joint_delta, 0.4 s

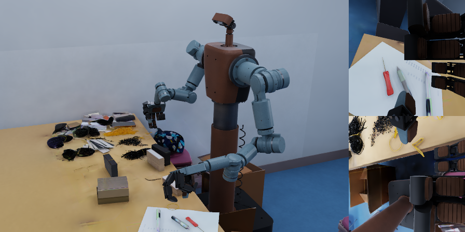R joints 125 -100 -105 -73 143 -119 -82, 342 -329 51, 22 73 -64, 46 51 73, 52, tips -73 -70 110, -83 -131 118, -61 -145 116, -14 -81 60, 5 -92 53. L joints -82 -76 -123 85 -115 -26 -47, 501 597 106, 2 44 -90, 88 41 22, 47, tips -74 75 107, -79 132 114, -56 144 113, -12 83 61, 8 91 52. Camera 937 1743 893, -32 -88 -34, -94 34 0

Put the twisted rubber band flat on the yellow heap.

R495502499519508519516495t500498499i502503499m501502500r500500500l500500501 L500500500500500500500501t501501499i500499500m500500500r500500500l500500500
